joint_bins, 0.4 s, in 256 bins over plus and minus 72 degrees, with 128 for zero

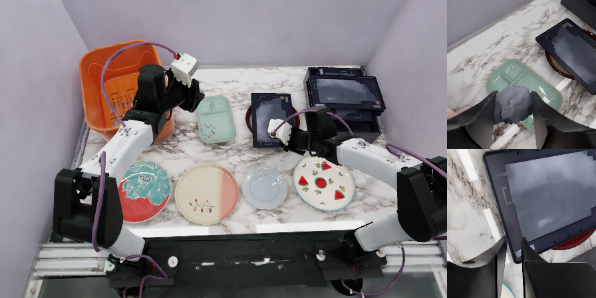R joints 18 88 46 -6 -19 -55, 351 -156 72, 49 51 -70, 87 -29 40, 18. L joints -14 91 66 8 26 8, 450 130 234, 74 -62 -27, -65 -76 -1, 40. Camera -102 76 851, 49 -2 -87, -4 -100 0

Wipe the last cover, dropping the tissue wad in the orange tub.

148 159 168 111 182 179 50 144 127 129 125 105 120 84
